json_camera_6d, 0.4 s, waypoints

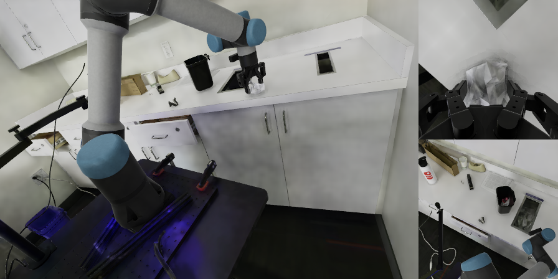R 204 -233 918, 31 80 51, 84 -48 24, 64. Camera 371, -30 -80 -51
{"arm": {"position": [0.204, -0.233, 0.918], "rotation": [-0.436, -0.359, 0.825, 0.844, -0.482, 0.236], "gripper": 0.064}}

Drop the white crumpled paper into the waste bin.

{"arm": {"position": [0.203, -0.233, 0.919], "rotation": [-0.437, -0.360, 0.824, 0.845, -0.478, 0.239], "gripper": 0.025}}
